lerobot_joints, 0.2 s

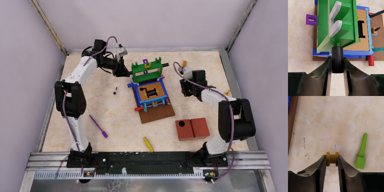R joints 7 91 48 -4 -12 -15, 383 -229 56, 64 29 -71, 44 -90 3, 19. L joints -10 118 103 -48 58 42, 431 93 168, 9 -88 -46, -94 -24 26, 19. Camera -159 -17 945, 49 3 -87, 0 -100 -3
{"right_j1.pos": 7.4, "right_j2.pos": 91.2, "right_j3.pos": 48.2, "right_j4.pos": -3.6, "right_j5.pos": -11.5, "right_j6.pos": -15.5, "right_grip.pos": 22, "left_j1.pos": -10.1, "left_j2.pos": 118.0, "left_j3.pos": 103.2, "left_j4.pos": -47.7, "left_j5.pos": 58.5, "left_j6.pos": 42.0, "left_grip.pos": 22}

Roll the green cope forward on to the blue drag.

{"right_j1.pos": 7.4, "right_j2.pos": 91.2, "right_j3.pos": 48.2, "right_j4.pos": -3.6, "right_j5.pos": -11.5, "right_j6.pos": -15.5, "right_grip.pos": 0, "left_j1.pos": -12.3, "left_j2.pos": 109.2, "left_j3.pos": 89.2, "left_j4.pos": -32.9, "left_j5.pos": 53.3, "left_j6.pos": 42.8, "left_grip.pos": 21}
